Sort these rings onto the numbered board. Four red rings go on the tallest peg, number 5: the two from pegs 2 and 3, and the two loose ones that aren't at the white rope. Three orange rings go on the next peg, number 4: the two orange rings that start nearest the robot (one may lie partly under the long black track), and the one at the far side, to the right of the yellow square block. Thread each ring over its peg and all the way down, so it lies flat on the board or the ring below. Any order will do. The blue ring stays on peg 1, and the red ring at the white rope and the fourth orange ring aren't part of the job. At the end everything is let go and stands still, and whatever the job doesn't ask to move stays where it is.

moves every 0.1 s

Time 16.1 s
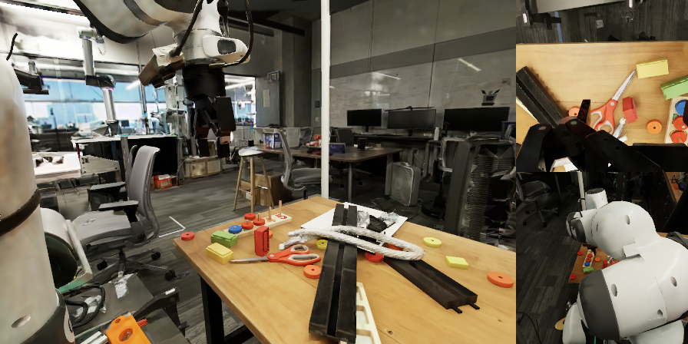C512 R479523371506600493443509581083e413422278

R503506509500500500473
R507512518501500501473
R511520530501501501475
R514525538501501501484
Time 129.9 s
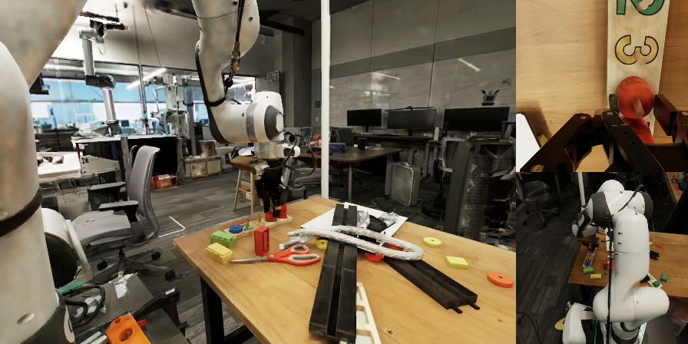C512 R509574434500600501443499582036e473440344

R499501498499500501520
R499500498499500501520
R500499499500500500514
R500485500500500500506
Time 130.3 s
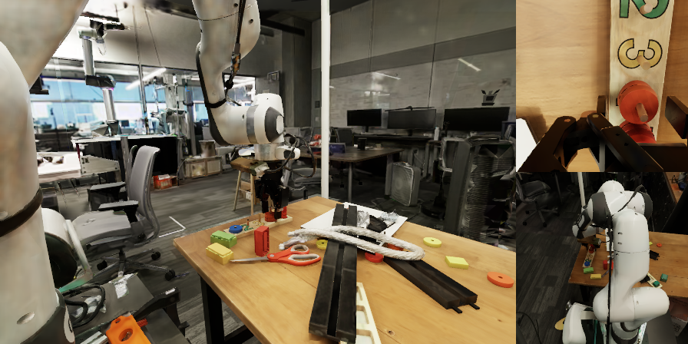C512 R509575433500600500443500582056e473440344

R500472501
R512457493500503500500
R522446483500505501500
R531453473499507501500
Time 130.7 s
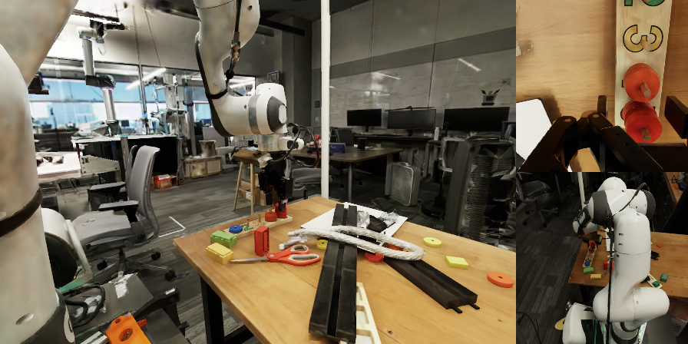C512 R514567432502600501445500584055e472437341

R535466468499507502500
R533480465499505503500
R522490471499503504500
R521493472500503504500
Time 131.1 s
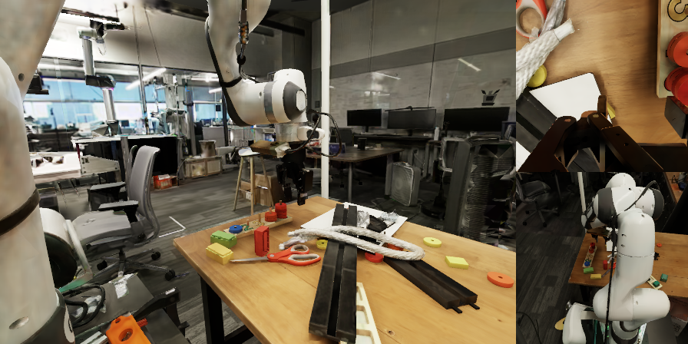C512 R526562424503600500452501588055e473434336

R522493473500503504500
R527491471500503503500
R521491476500502503500
R523490476501503503500
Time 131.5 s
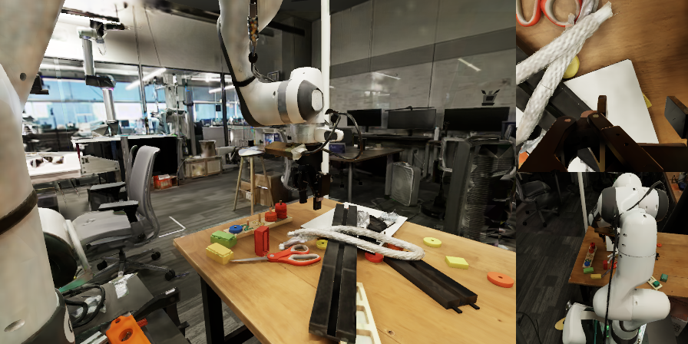C512 R536563416502600499456502590055e476434334

R524490476501503503500
R528490474501504503500
R523490479501503503500
R525490479501503503500
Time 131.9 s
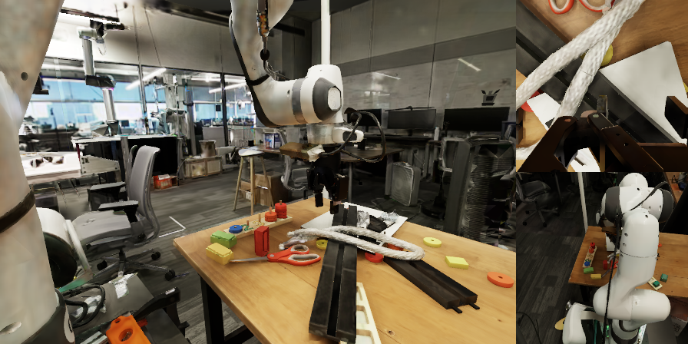C512 R545563408502600499461502592055e478434332

R527490480502503503500
R532490478502503503500
R526491483502502503500
R528492483501502503500
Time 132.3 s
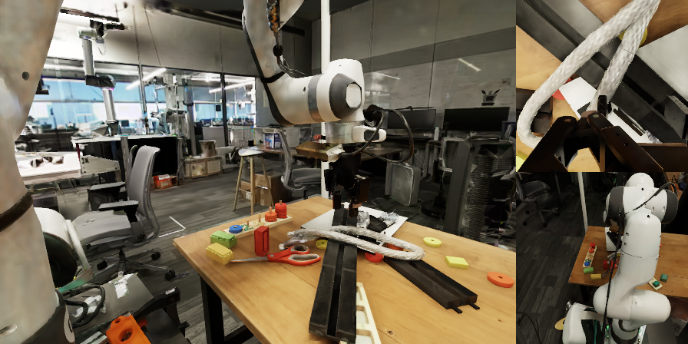C512 R555562400503600499466502594055e480434329

R529494483501503504500
R533495481501504504500
R528496486501503504500
R530497485502502504500
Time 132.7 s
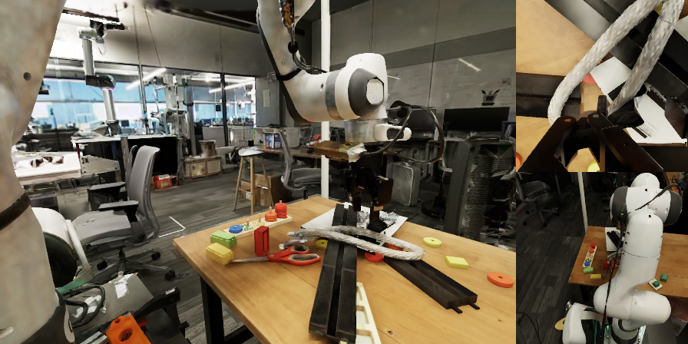C512 R564561393503600499471502596055e483435327

R531498485502503504500
R535498482502503504500
R529497486501502504500
R531497486502502504500
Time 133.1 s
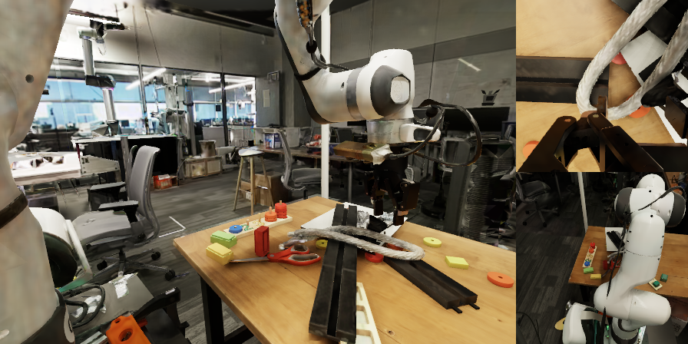C512 R574561385503600499476502597055e487437326

R532497486502503504500
R536497483502503504500
R530498487502502504500
R531498486502502504500
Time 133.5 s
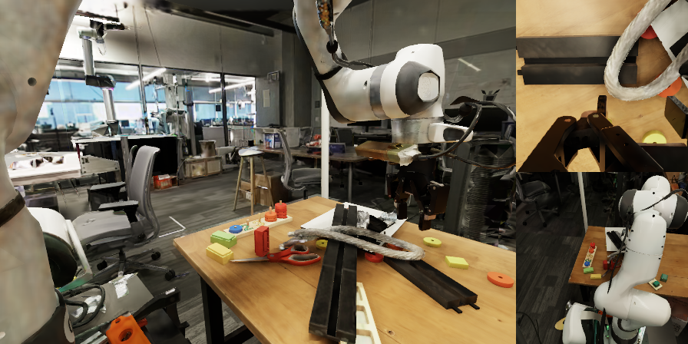C512 R584561378503600498481502598055e490440325

R533499486502503504500
R536498483502504504500
R531498488503502504500
R532499487503502504500
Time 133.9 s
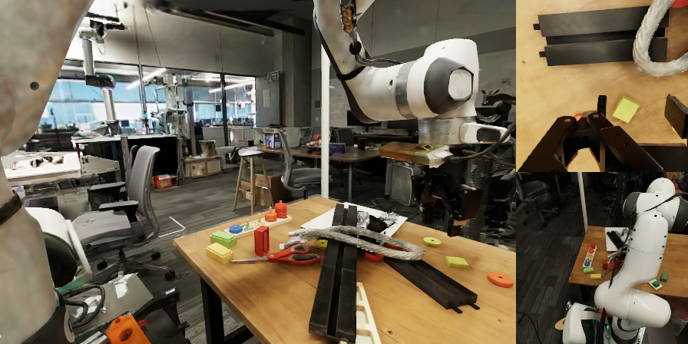C512 R593561371503600498486502599055e495443323

R534499486503503504500
R537499483503503504500
R531499488503502504500
R532504488503502504500
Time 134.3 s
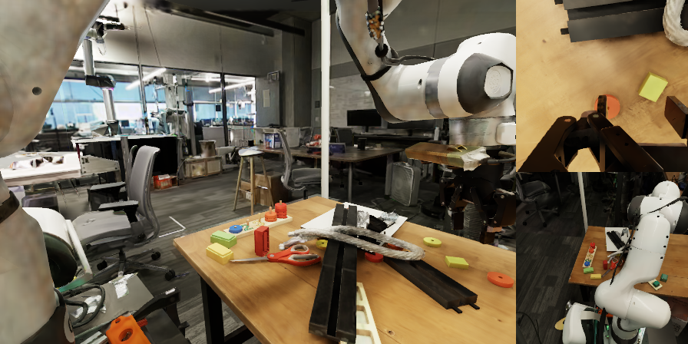C512 R603561364503600498491502600055e500448322

R532508489503502504500
R532511489503502503500
R527510493503502503500
R519513497503501503500
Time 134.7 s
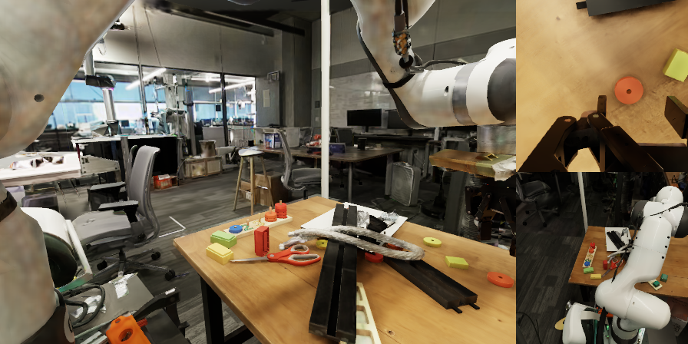C512 R612564358503600497496503600055e504454321

R513514502504500503500
R508515505504499503500
R507513505504499503500
R506511505503499503500
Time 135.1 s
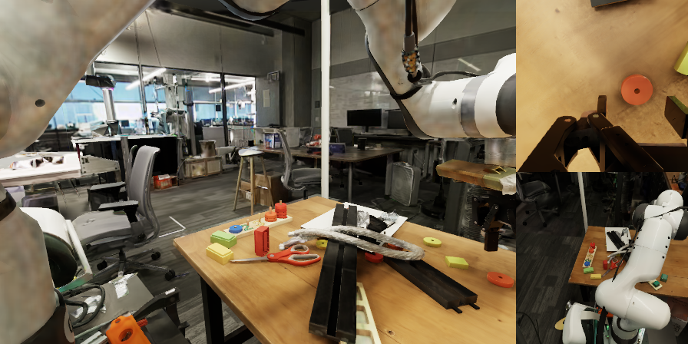C512 R614569357502600497497503600055e507458321

R506506506504499502500
R505505506504498502500
R504505507504498502500
R503506507504498502500
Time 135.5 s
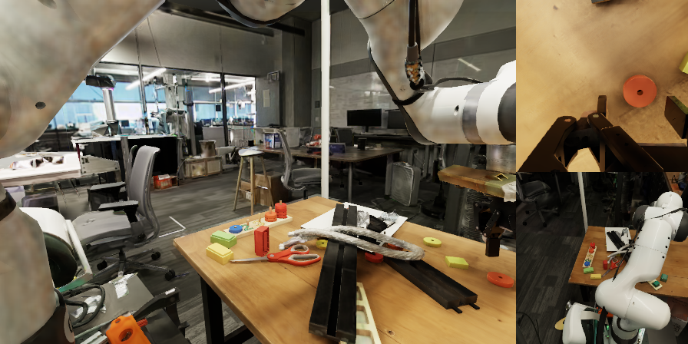C512 R614572357501600497497503600055e508460322

R503507507504498502500
R503505507504498502500
R504502507504498501500
R504500507504498501500
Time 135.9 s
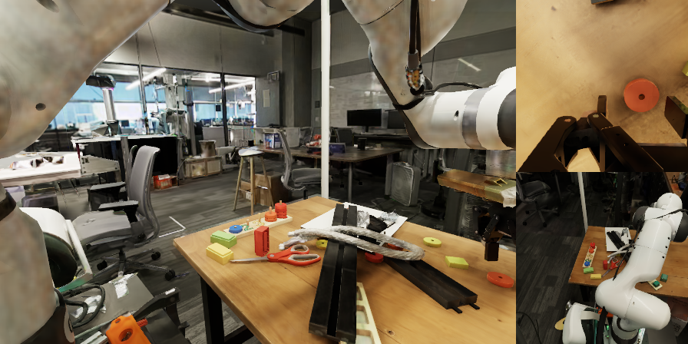C512 R614574357501600497497503600055e509462322

R504498507504498501500
R504498507504498501500
R504498507504498501500
R503499505503498501500
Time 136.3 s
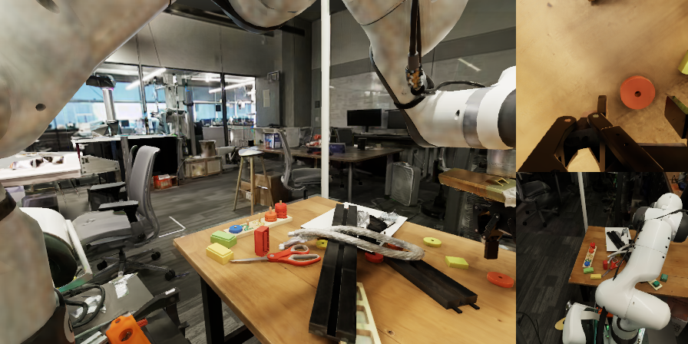C512 R615573358501600499496501600055e509462322

R501500503
hold
R498500501
R498499501
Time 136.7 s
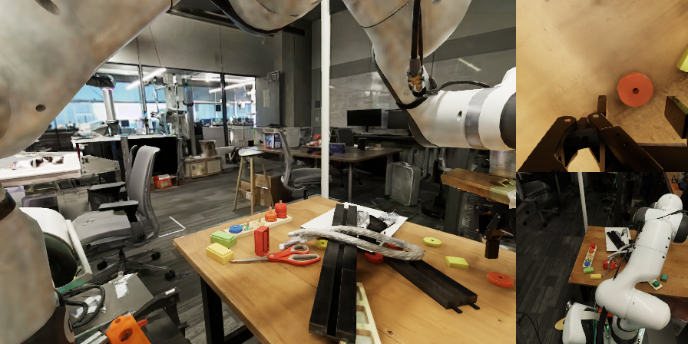C512 R616574358501600500495500600055e509463322

R498499501
R498499501
R498499500
hold
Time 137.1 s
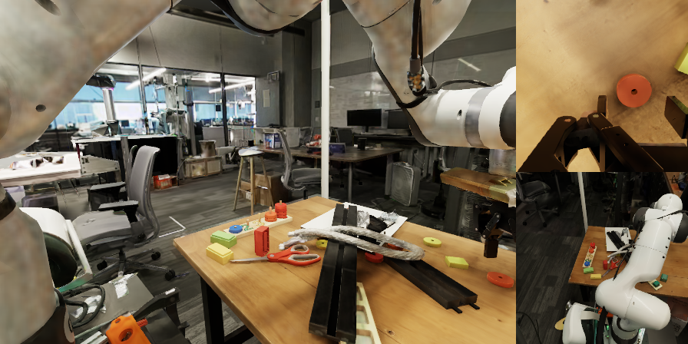C512 R615573359500600500495500600055e509463322

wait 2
R500502502
R501504504
R502508504
R503511503
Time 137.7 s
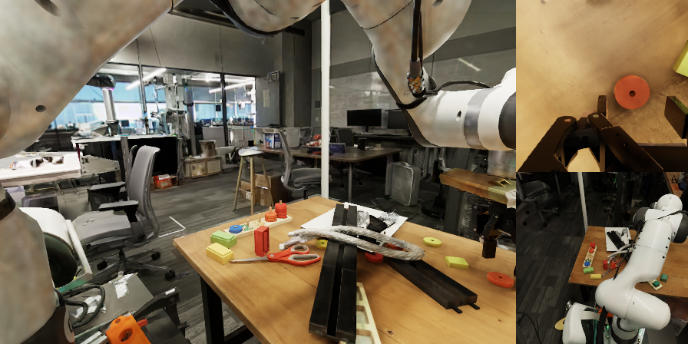C512 R615574359499600501495499600055e510463322

R503510502
R503510501
R503509501
R503508501
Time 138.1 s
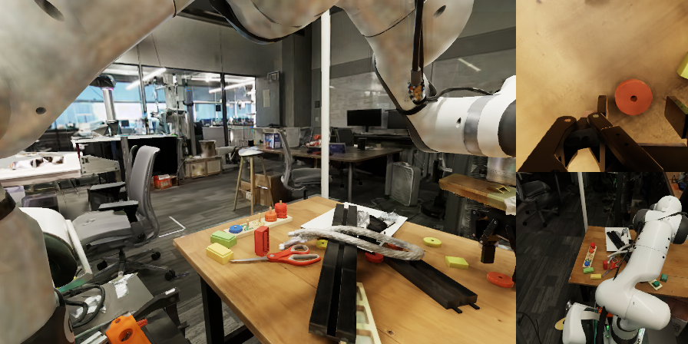C512 R615577359499600500495500600055e510465322

R502508501
R502508501
R501508501
R501507501
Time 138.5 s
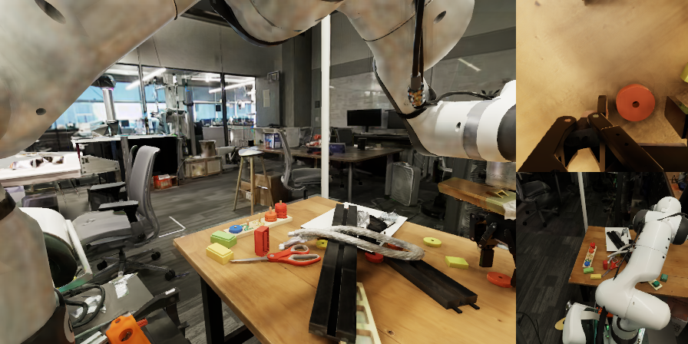C512 R614579359498600500495500600055e511466322

R502505501
R503503501
R503502501
R503502501
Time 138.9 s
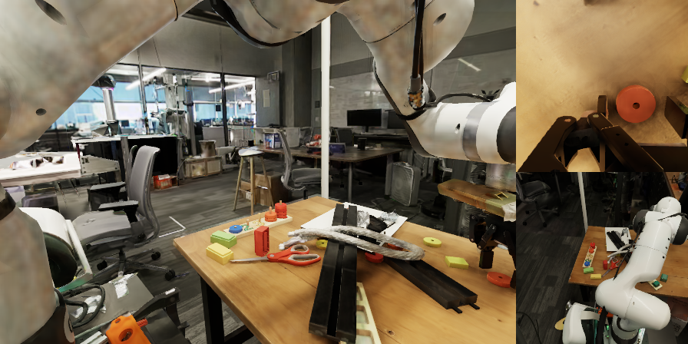C512 R614580359498600500495500600055e511466322

R502502501
R500502500
R499502499
R498501499
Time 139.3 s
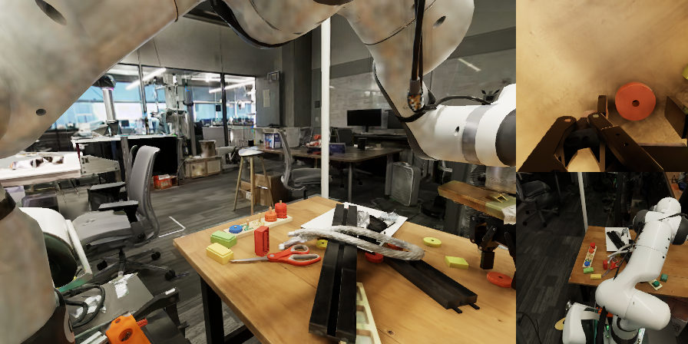C512 R615580359500600501495499600055e511467323

R498500499
R498499499
R499498499
R499498500
R499497500
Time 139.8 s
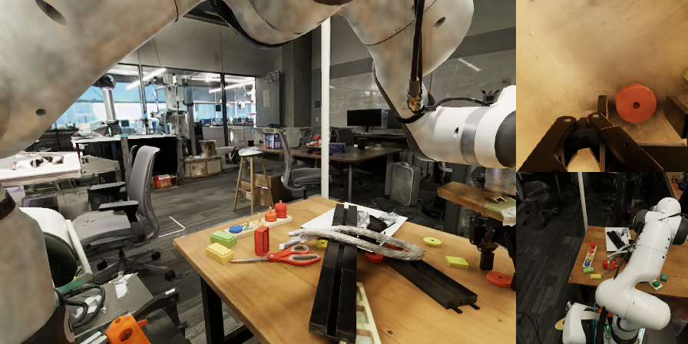C512 R615581359500600501495499600055e511467323

R499497500
R499497499
R499498498
R499498498
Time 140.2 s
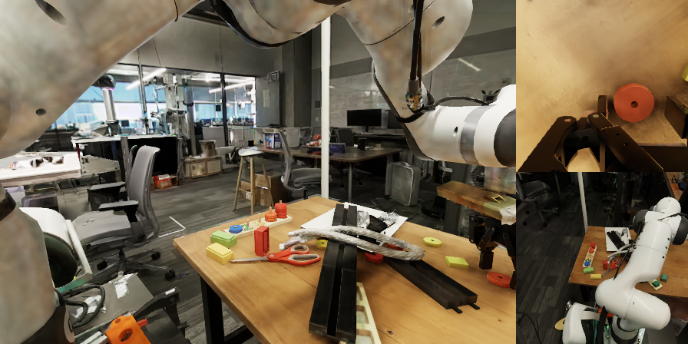C512 R615580360500600501495499600055e511467323

R499499498
R499499498
hold
hold
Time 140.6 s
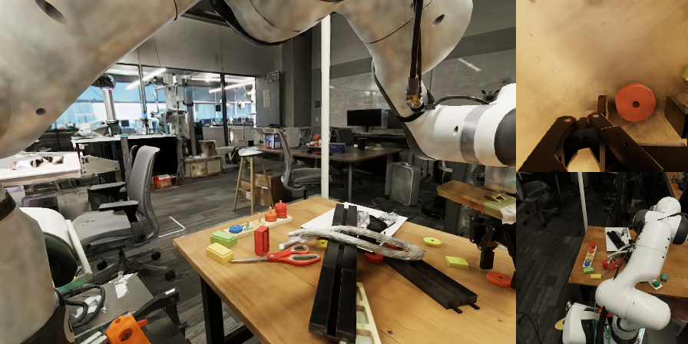C512 R615580359500600500495500600055e511466323

hold
hold
hold
R500500500500500500460
R500500500500500500460
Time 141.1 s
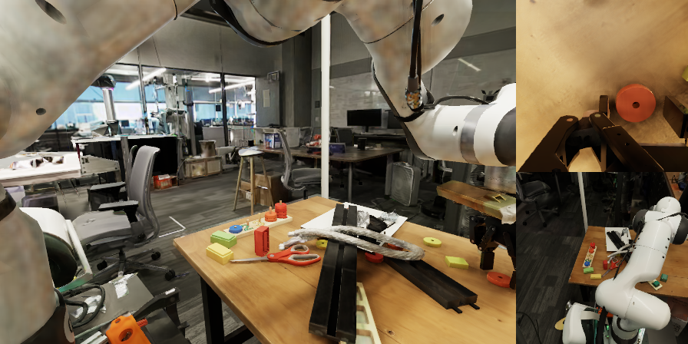C512 R615580359500600500495500600048e511466323

R500500500500500500460
R499500500500500500460
R499500499500500500464
R498500499500500500464
